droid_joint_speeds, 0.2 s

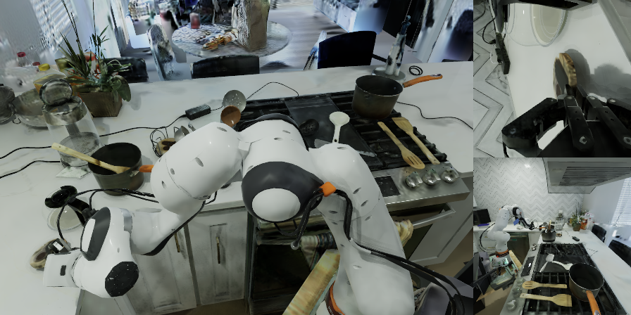R joints 30 29 6 -104 -118 153 40, 654 419 37, 86 14 -48, -48 -8 -87, 11. Camera 0 452 769, 49 -58 -65, -77 -64 0

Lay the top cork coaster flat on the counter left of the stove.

[-0.03, 0.01, 0.03, 0.00, -0.01, -0.01, 0.00, 1.00]
